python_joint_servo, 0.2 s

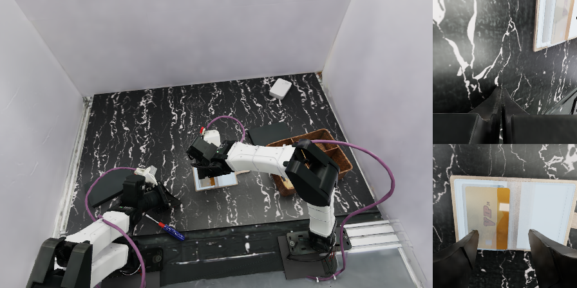R joints 55 109 76 -33 20 44, 274 18 53, 50 10 -86, 13 -99 -4, 60. L joints -15 62 9 7 27 -38, 188 155 15, 47 -60 -65, 3 -72 69, 0. Camera -143 26 891, 54 -4 -84, -10 -99 -2
right.servo_j([0.955, 1.906, 1.329, -0.583, 0.352, 0.769])
right.gripper.move(0.060)
left.servo_j([-0.265, 1.087, 0.157, 0.115, 0.467, -0.672])
left.gripper.move(0.000)

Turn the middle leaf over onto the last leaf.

right.servo_j([0.891, 1.810, 1.127, -0.304, 0.175, 0.762])
left.servo_j([-0.265, 1.073, 0.196, 0.150, 0.479, -0.697])
